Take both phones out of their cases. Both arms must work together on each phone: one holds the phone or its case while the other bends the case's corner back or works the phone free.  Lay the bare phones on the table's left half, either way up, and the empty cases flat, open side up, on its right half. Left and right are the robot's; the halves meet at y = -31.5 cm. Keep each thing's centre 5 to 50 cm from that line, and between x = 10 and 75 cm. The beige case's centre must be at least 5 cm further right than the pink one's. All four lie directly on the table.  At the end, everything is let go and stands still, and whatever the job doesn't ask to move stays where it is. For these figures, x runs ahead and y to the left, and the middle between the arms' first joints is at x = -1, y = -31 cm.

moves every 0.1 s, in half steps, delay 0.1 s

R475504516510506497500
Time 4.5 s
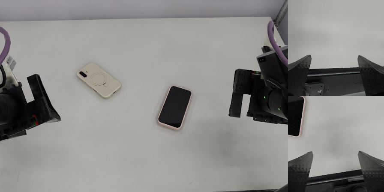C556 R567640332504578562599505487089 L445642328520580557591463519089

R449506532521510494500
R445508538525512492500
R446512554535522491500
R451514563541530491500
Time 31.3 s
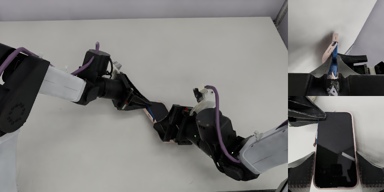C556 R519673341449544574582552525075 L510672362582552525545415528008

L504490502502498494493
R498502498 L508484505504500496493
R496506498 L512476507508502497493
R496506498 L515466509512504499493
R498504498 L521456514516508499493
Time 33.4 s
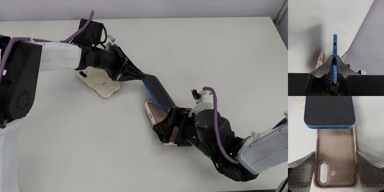C556 R518674341449545574582551525075 L504664384579554528546416530008

R502496502 L433448539506468498493
R511484513502502500490 L423446540508460501493
R522472524504504498490 L416442546508456501493
R522470524 L427444541510460501493
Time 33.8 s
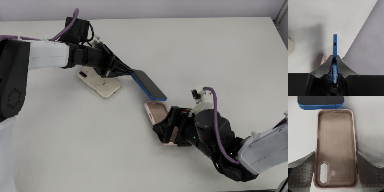C556 R518674341449545573582551526075 L494664388574556537543418538008

R528466550509508489490 L418446546510456503493
R529470570511512481490 L414448550512452503493
R527472574509512481490 L425450543510458503493
R523468590514514479490 L421450544512456503493
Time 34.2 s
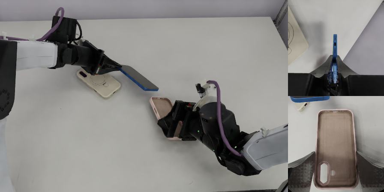C556 R522672345452546575584548524075 L483663392565560548538421547008

R525476594514514475490 L419448544512456503493
R528484602514516471490 L417450542512454503493
R532486611516518469490 L411450543512454503493
R536484613518520469490 L408448545514452503493
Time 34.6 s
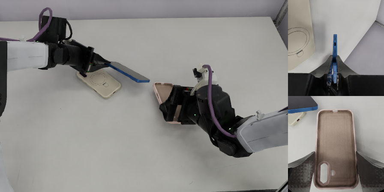C556 R524670357460547579589538523075 L473664396554563556532423555008

R536482615518522469490 L408448545514452503493
R536482615518522469490 L409448543514452503493
R537482617518522469490 L408448545514452505493
R540484615518522469490 L409448543514452505493
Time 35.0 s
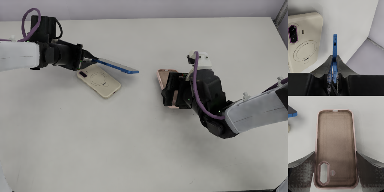C556 R527671372471546584595525519075 L462664400541565564524425562008

R542488615518524469490 L405450543514450505493
R540488615520524469490 L401448543514450505493
R538486607520524471490 L403446541514452505493
R537484601520522475490 L395448542514448507493
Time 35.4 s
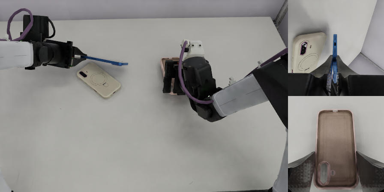C556 R530674386482545587598512514075 L451665403526568569514427567008

R537480599520520477490 L388448546513444509493
R532472585519518485490 L405446541514452507493
R529474574517516491490 L398446547514448507493
R526478560514512495490 L396448548514448507493
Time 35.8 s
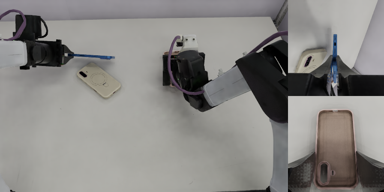C556 R532677396491544589599501510075 L439666405510570571504429570008

R522478556514512497490 L404450547514452507493
R521474546514510499490 L407462543514458507493
R517468537514510501490 L413476536512466507493
R514462533514510501490 L419484532510470505493
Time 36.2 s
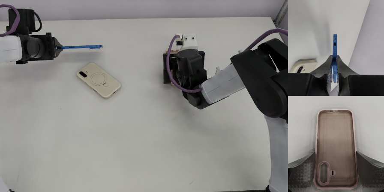C556 R534679399492544590600499509075 L429663409497569572495428569008

R514464533512510501490 L428480531510474505493
R514464531512510501490 L438470529512478505493
R514464531512508501490 L446466530514482505493
R514470527510508501490 L452466528514484505493
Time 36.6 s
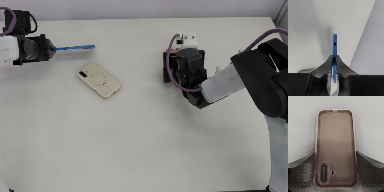C556 R534678401493542590600499508075 L423667410492571570491429570008

R513480517508506501490 L452472528514486505493
R507488509504504500490 L450474526514486505493
R502496502 L450474526514488505493
L452470528516488505493
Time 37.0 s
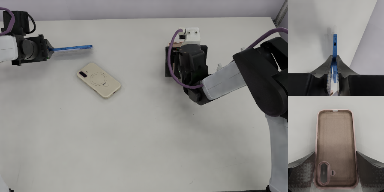C556 R536675404496539592600499505075 L421668410491571570490430570008

L458464529518490505493
L466458530518490505493
L470454530520492505493
L470454530520492505493
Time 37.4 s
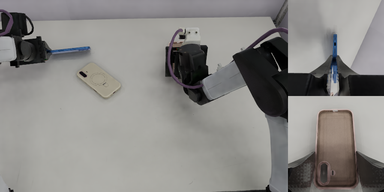C556 R536675404496538592600499505075 L419670410490572569488431571008

L470454530520492505493
L472456528518492505493
L476462522514494505493
L487472515510496503493
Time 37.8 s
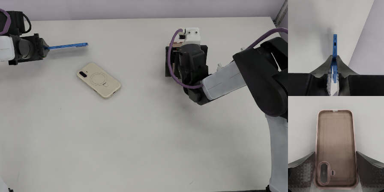C556 R536675404496538592600499505075 L416667413488568572488427567008

L496484506
L502492500
L502494498
L502496496
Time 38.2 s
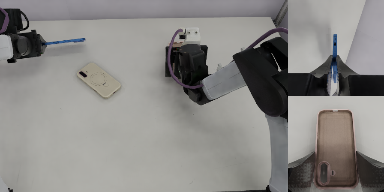C556 R536675404496538592600499505075 L415665414486566574488425565008

L502496496
L502496496
L502496496
L502496496
L502496498
L502496498
L502496498
L502496498
L502498496
hold
L502504496
L502506496
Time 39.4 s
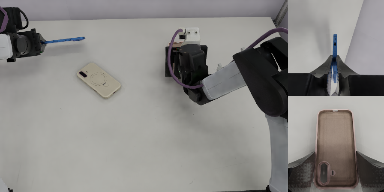C556 R536675404496539592600499505075 L415663414486565574488424564008

L502508496
L502506498
L502506498
L502506498
R500508502490500499490 L502518498
R500518502480500501490 L502530498
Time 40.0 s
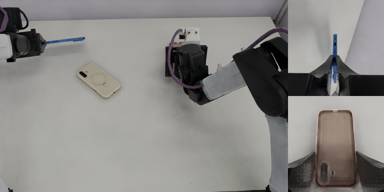C556 R536675404496539592600499505075 L415663414486566574488425564008

R500528502480500501490 L502540498
R504540494482502499490 L502546500
R509548487484502499490 L502546502
R509552485486502497490 L502548504
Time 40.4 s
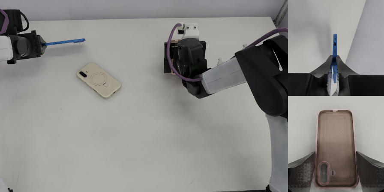C556 R534674406495542591600500506075 L415664414486565574488424564008

R507544486488502499514 L500554502490500497520
R507536488490502499514 L500560500480500497520
R507528490492502499513 L503566492472500494523
R507528490492502499500 L503568484466500493507
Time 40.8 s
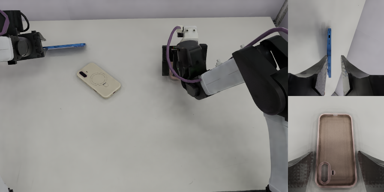C556 R535677405495544590600500506087 L415665415486565574487424564026

R507514488492502499500 L506578468460502493500
R507500486492502499500 L507592456454502493500
R504472478492502497500 L508598450458502495500
R500440472494502498500 L508594448464502497500
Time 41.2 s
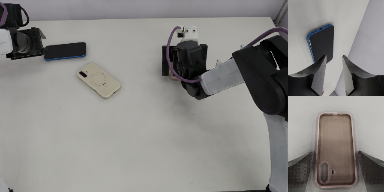C556 R535678405495545589600500505088 L415665415488571569485430569031

R498434476 L507584454472502498500
R492416467510490501500 L508578448476502498500
R487420455518480499500 L511574437476502498500
R488452451512480495500 L510566443480502499500
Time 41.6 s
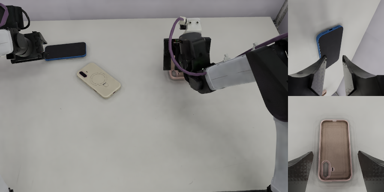C556 R535668403494543590600501506088 L416670411488575565484434573031

R478450444519472493500 L512526447486502501500
R468436443527464494500 L512488453492502501500
R467428429533458492500 L519462455493506510540
R463412427538454495500 L523452456489508517540
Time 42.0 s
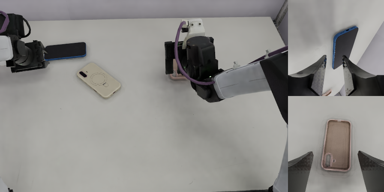C556 R534662396485537592599498517088 L416671405489577562483437575037

R457404429544452495500 L537472455482512531540
R455408426544452495500 L548494449473514542518
R454416420544450495500 L550510450470518552514
R454420418542450495500 L544510451472518558505
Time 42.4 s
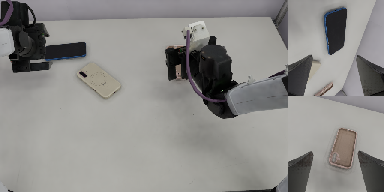C556 R530650387467521592593493535088 L424660402484575564493435575085

R456422415542450495500 L537506455475516562500
R454422412543450493500 L533500458477516564500
R455426408543450493500 L533500460477514566500
R455430406543450493500 L533502462477514566500
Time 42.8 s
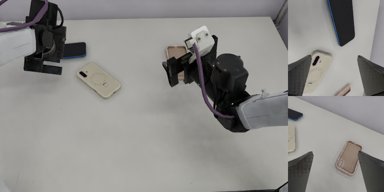C556 R525639378448505585584484552088 L435658398474574561515440579088

R457436403543452493500 L531506460477514568500
R457440401541452493500 L529514458477514568500
R457444399541452493500 L529524458475512570500
R459444399541450493500 L529532460475512572500
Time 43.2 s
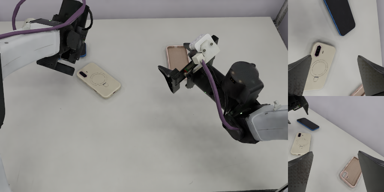C556 R519627367432491572571472564088 L446653395462568563535447577088

R460450397539452491500 L527542462472512574500
R460456397539452491500 L525552460470512576500
R462460395537452491500 L523556458470512578500
R464466395537452491500 L523554460472512578500
